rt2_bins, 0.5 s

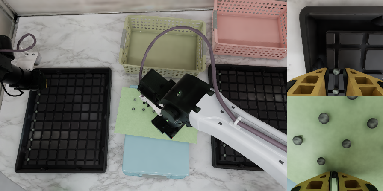R 253 -43 100, -1 -1 -100, 69 -73 0, 7. L 421 409 33, 20 -1 -98, -3 -100 0, 18. Camera 145 32 694, 32 0 -95, -3 -100 -1

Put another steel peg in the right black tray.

0 117 103 157 128 128 104 247 112 80 175 129 128 101 206
